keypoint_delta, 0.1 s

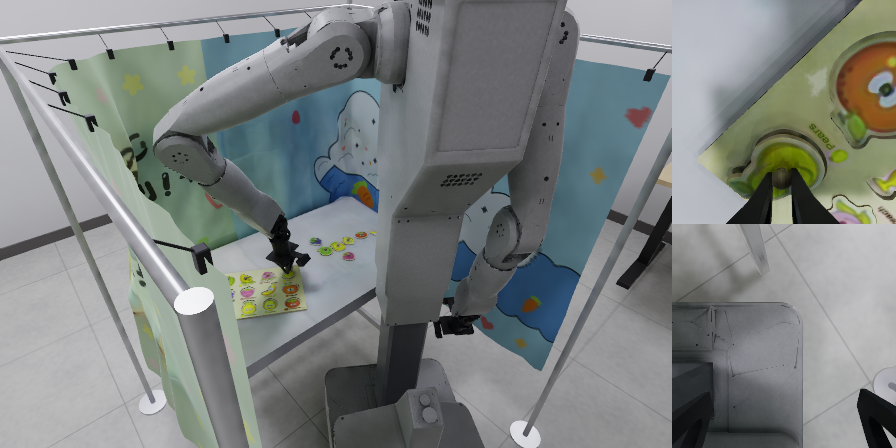R 417 1178 1011, -5 92 38, 99 0 12, 89. L -172 939 1087, 11 99 9, -53 13 -84, 12. Base. Head 17 69. Camera 968, 0 56 83, 100 0 0

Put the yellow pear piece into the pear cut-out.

R500500500500500500500500500 L497501497503500503498502495 B500500500 E500501
